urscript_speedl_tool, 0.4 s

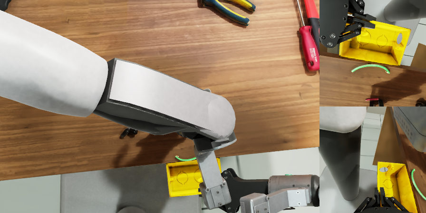R 147 857 -30, -84 54 -2, -11 -13 99, 2. L 88 835 116, -6 99 15, -94 0 -34, 10. Camera 845, 6 98 17, 100 -7 0

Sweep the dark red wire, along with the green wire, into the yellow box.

speedl(in_tool([0.000, 0.000, 0.000, 0.00, 0.00, 0.00]), a=5) # right
rq_move(255) # right
speedl(in_tool([0.132, 0.004, -0.019, 0.02, 0.23, 0.08]), a=5) # left
rq_move(218) # left
